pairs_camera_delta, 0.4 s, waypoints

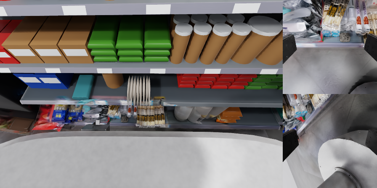R 249 400 1024, -59 6 81, 63 67 40, 94. L -303 224 1044, 4 -15 99, 100 0 -4, 94. Base. Camera 1380, -3 -52 -86

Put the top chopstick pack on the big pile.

R: position x=+0 y=+0 z=+0 rotation rx=+0.0 ry=+0.0 rz=-0.1 | L: position x=+0 y=+0 z=+0 rotation rx=-0.1 ry=+0.0 rz=+0.0 | base forward=+19 left=-2 turn_left=-0.2
